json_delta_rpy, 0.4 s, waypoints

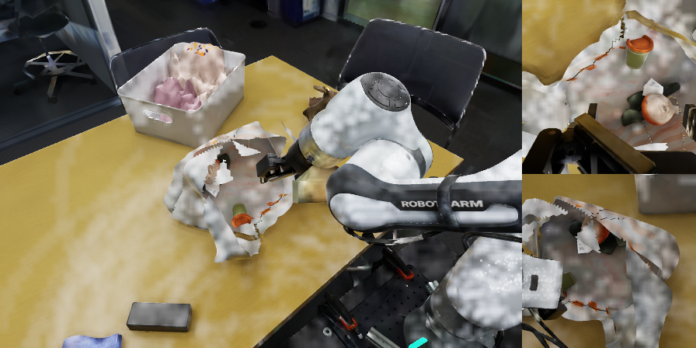R 388 180 203, 49 12 -86, 29 91 30, 81. Camera -21 495 746, 59 -38 -71, -55 -84 0

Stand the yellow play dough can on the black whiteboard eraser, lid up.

{"arm": {"position": {"x": 42.3, "y": 50.9, "z": -113.2}, "rotation": {"roll": 2.1, "pitch": 2.0, "yaw": -4.9}}}
